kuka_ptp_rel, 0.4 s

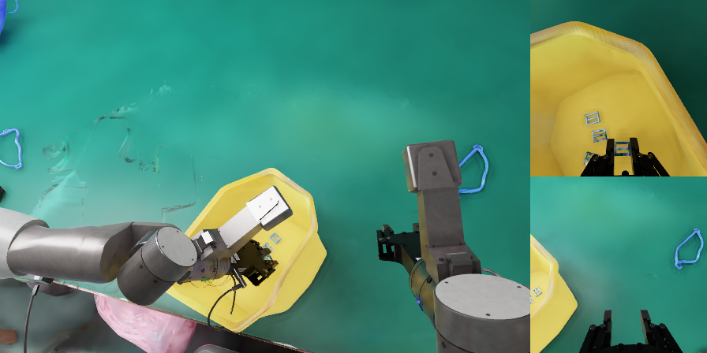R joints 56 82 -69 -133 107 35 -43, 408 -229 186, 62 18 -77, 28 -96 0, 34. L joints -58 31 90 -112 -102 41 54, 363 -23 53, 36 -35 -86, -70 -71 -1, 18. Camera 185 -166 706, 45 26 -86, 27 -95 -14

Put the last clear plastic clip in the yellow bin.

R: GRIP(34.1)
L: PTP_REL {A1 0.42, A2 -0.06, A3 0.51, A4 0.90, A5 1.44, A6 -0.33, A7 -1.52}
L: GRIP(33.7)
